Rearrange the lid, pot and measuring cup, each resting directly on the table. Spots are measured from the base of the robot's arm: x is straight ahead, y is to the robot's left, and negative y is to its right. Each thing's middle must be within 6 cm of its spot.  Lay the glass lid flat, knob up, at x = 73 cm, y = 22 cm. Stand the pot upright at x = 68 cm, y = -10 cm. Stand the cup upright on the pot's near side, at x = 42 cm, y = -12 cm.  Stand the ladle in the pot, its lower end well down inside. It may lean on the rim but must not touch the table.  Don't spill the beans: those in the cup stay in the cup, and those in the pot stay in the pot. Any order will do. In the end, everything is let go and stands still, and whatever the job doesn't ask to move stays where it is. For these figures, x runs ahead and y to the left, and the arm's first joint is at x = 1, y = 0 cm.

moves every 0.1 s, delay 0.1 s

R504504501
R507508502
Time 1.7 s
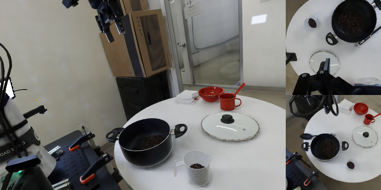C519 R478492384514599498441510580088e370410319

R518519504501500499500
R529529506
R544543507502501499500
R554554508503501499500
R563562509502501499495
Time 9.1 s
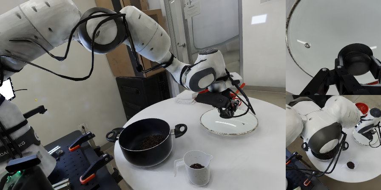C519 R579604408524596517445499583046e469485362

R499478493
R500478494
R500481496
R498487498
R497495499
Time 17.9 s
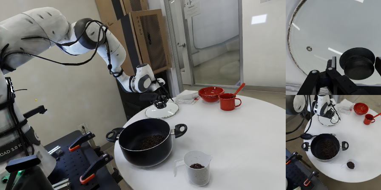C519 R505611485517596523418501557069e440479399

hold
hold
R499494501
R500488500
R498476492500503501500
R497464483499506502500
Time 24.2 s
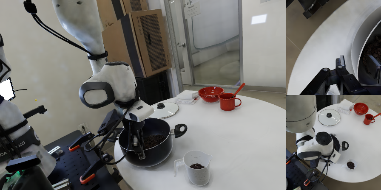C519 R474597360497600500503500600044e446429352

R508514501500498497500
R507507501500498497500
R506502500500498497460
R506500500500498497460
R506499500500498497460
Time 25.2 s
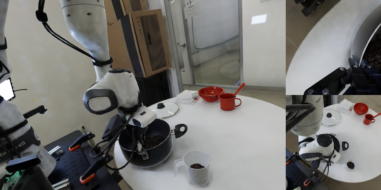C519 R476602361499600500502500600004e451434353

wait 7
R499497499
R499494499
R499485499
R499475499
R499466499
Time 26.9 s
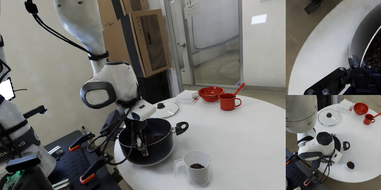C519 R477595358500600498501502600004e445429353

R496479507
R497481507
R498481507
R499481508
R500481508
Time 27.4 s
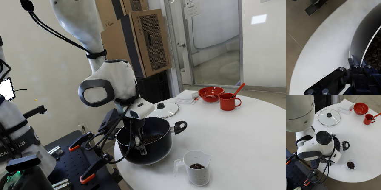C519 R475594358499600498500502600004e443427353

R503483507
R505486506
R505491503
R504496501
R502501499
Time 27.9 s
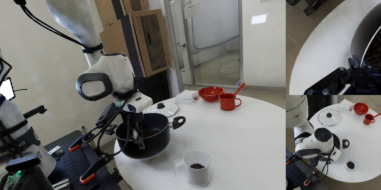C519 R475589360499600500501500600004e438423352

R501503499
R501504499
R501504500
R502504500
R505503500
R509503500500498500496
R521501501500496500496
R532499502500494500496
R544498503500492500496
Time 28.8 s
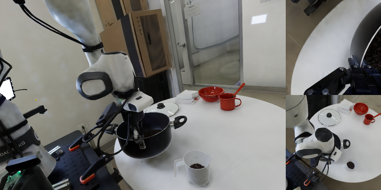C519 R477588360499600500502500600004e438422352

R551497504500490500496
R548498504500490500496
R549500504500490500496
R550502505499489500496
R550503506499489501496
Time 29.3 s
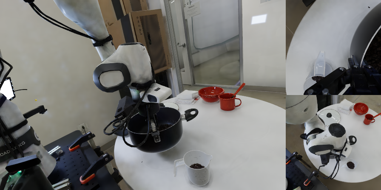C519 R492585361500600501495499600004e439423352

R553504507499488501496
R554504509499488501496
R554505509499488500496
R554507510499489500496
R554508511498488501496
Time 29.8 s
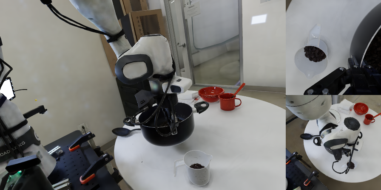C519 R509584365500600501485499599004e443427353

R553509511498488501496
R554512512498488501496
R554514513499488501496
R552516513499489501496
R552519515499489501496
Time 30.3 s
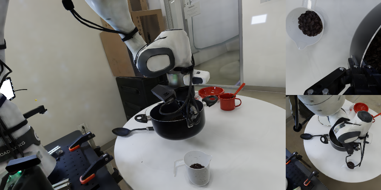C519 R526584371501600501475499597004e449434356

R551522517499488501496
R549524519499488501496
R548527521499489502496
R548529523500489502496
R545529522500490501496
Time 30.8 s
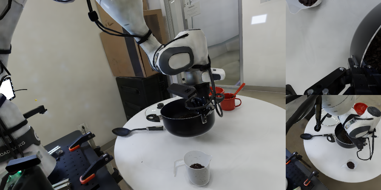C519 R541587378501600500465500594004e456444359

R542529520500490501496
R536528517500491501496
R530526514500492502496
R524522510500494502496
R520520507500495502496
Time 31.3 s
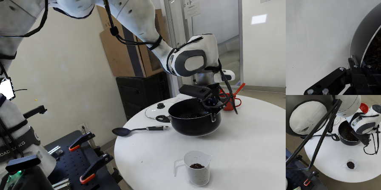C519 R553593385501600500458501591004e462455361

R517518505500495501496
R514517505500495501496
R511516503500495501496
R508517501500496502496
R505518500501496502496
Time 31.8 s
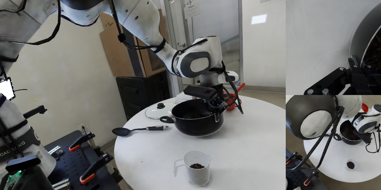C519 R557596387501600499456501590004e464461362

R504517499501497502496
R503518498501497502496
R503518499500497502496
R503516499500497501496
R503514499501497501496
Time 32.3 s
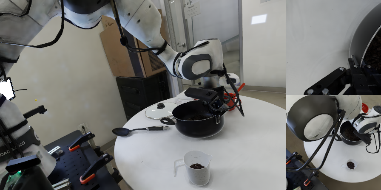C519 R557598387501600499456501590004e465463362

R503513499501497501496
R503513499500497501496
R503513499500497501496
R503513499500497501496
R502513498
R500512498
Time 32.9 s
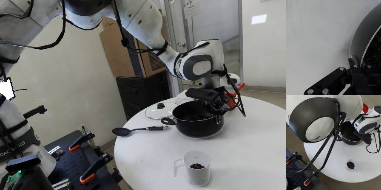C519 R558599388501600500454500589004e465464361

R499510498
R498507499
R497504500
R497502501
R497500501
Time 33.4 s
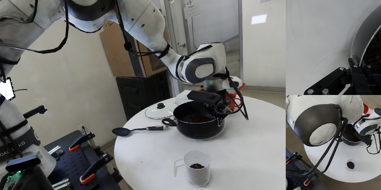C519 R559601387500600500453500588004e466467360

R498499501
R498498500
R498498500
R498498500
R498498499
R499498499
R499498498
R499498498
R499498498
R499498498
R499498498
R499498498
R499498498500501500528
R499498498500501500528
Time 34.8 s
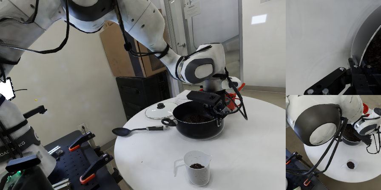C519 R558602387500600500453500588005e466467361

R499499498500501500526
R498501499500501501516
R497503499500501501506
R498504500
R499504500
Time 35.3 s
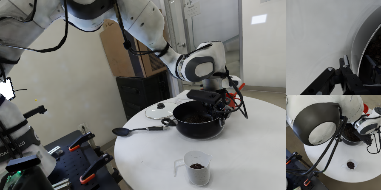C519 R558601387499600499453500588032e466466361

R500503501
R501502501
R502501501
R502501501
R502501501
R502496501
R502491501
R502475501
R501460500
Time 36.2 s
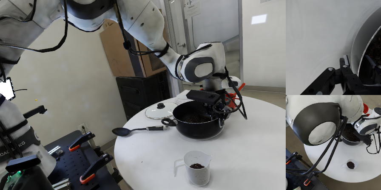C519 R558600387499600499454500589032e466465360

R485447488499503499500
R468440475498505500500
R447446459497507500500
R433454450497507500500
R424468444497508499505
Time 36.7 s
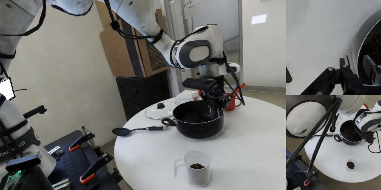C519 R554585381500600498458502591032e460451359

R419479441497508498505
R420494443497508498500
R422506446497507497500
R435514456497506497500
R446519464498504497500
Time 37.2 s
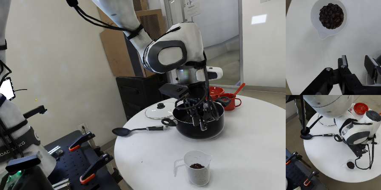C519 R528582359500600493469506595037e450434354

R464515477498502497500
R477511487499501497500
R490503495
R497499500
R501497501
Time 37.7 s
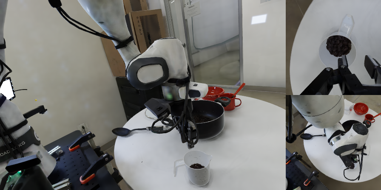C519 R515589351500600491474509596037e448432353

R502496502
R502496502
R502496502
R501496502
R500497501
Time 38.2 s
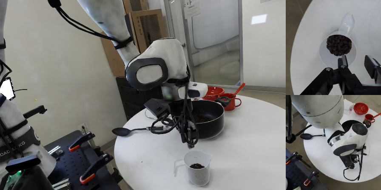C519 R516588351501600491474509596037e448432353

R500498501
hold
hold
hold
hold
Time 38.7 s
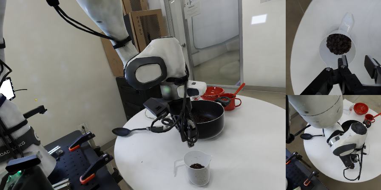C519 R516587351502600491473509596037e448431353

R500505501
R501508501
R501520503
R502531504
R502543504
R504551503
R507549502
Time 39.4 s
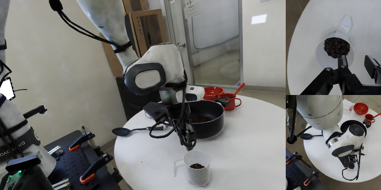C519 R514593352502600491472509596037e450434354

R510544501
R511536501
R511529502
R510521502
R509515503
